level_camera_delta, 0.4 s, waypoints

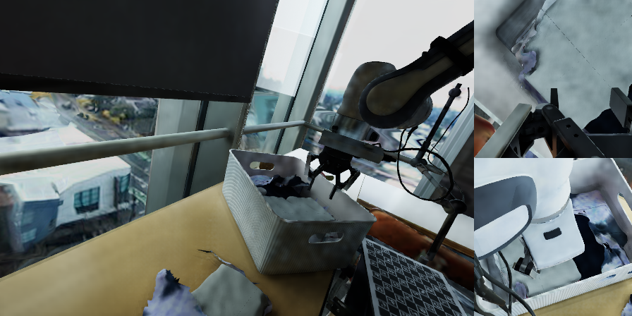R 310 254 572, -1 100 0, -93 -1 38, 57. Camera 408, 9 35 93, 97 -25 0

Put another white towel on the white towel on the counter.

R496559504500496499499
